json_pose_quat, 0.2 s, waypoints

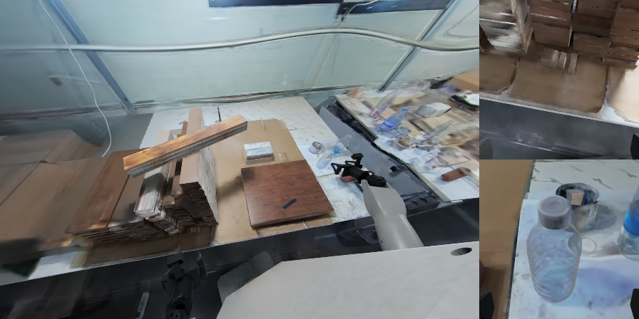R 368 -738 162, 87 -26 -42, -29 -96 1, 89. L 275 202 181, 70 -6 -71, -9 -100 0, 89. Base. Head -25 52. Camera 179 26 824, 57 -26 -78, -42 -91 0
{"right": {"position": [0.368, -0.738, 0.162], "rotation": [0.081, 0.834, -0.120, 0.532], "gripper": 0.089}, "left": {"position": [0.275, 0.202, 0.181], "rotation": [0.018, 0.923, -0.040, 0.381], "gripper": 0.089}, "base": [0.000, 0.000, 0.000], "head": [-0.434, 0.900]}

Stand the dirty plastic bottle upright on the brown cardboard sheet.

{"right": {"position": [0.368, -0.738, 0.156], "rotation": [0.080, 0.835, -0.120, 0.532]}, "left": {"rotation": [0.018, 0.923, -0.040, 0.382]}, "base": [0.000, 0.000, -0.001], "head": [-0.434, 0.899]}
